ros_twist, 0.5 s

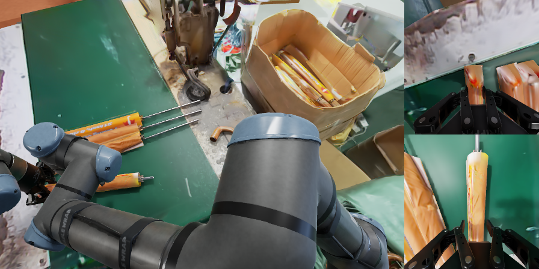R 432 325 364, 1 8 -100, -100 0 -1, 60. L 431 452 356, -1 -9 -100, 100 -1 -1, 35. Camera 156 1 1080, 50 -8 -86, -15 -99 0

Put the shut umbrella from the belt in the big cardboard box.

right_twist: {linear: {x: 0.001, y: 0.000, z: -0.005}, angular: {x: 0.01, y: 0.01, z: 0.00}}
right_gripper: {position: 0.019}
left_twist: {linear: {x: 0.000, y: 0.000, z: 0.000}, angular: {x: 0.00, y: 0.00, z: 0.00}}
left_gripper: {position: 0.000}
